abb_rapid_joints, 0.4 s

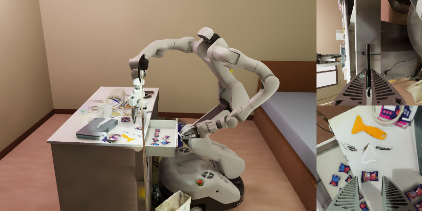R joints 47 10 -121 -41 131 -74 -12, 516 42 153, 1 0 -100, 66 -75 1, 66. L joints 119 26 -1 -120 83 -7 20, 250 159 62, 84 -39 -37, -34 16 -93, 9. Camera 985 1683 896, -33 -88 -34, -94 35 0
T_ROB_R: MoveAbsJ [46.6,9.9,-121.2,-40.8,131.4,-73.7,-11.9], vmax, fine, tool0;
T_ROB_R: g_MoveTo 66.1;
T_ROB_L: MoveAbsJ [119.3,25.6,-0.6,-119.6,83.5,-6.6,19.5], vmax, fine, tool0;
T_ROB_L: g_MoveTo 9.3;

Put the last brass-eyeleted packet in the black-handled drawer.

T_ROB_R: MoveAbsJ [45.6,12.1,-122.0,-36.8,125.7,-75.1,-5.1], vmax, fine, tool0;
T_ROB_R: g_MoveTo 67.4;
T_ROB_L: g_MoveTo 5.6;
